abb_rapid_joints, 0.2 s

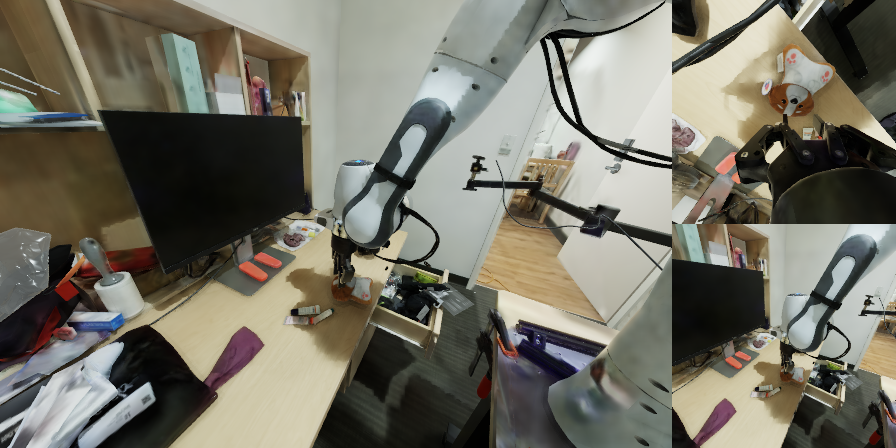R joints -12 25 5 -134 -8 165 -48, 534 -50 87, 9 -1 -100, -76 65 -8, 49. Camera 268 378 520, 49 -74 -45, -82 -57 4
MoveAbsJ [-11.6,25.1,5.3,-133.7,-7.5,165.0,-48.3], vmax, fine, tool0;
g_MoveTo 48.7;

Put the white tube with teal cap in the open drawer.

MoveAbsJ [-10.3,24.2,7.6,-133.8,-8.9,160.9,-51.0], vmax, fine, tool0;
g_MoveTo 48.4;
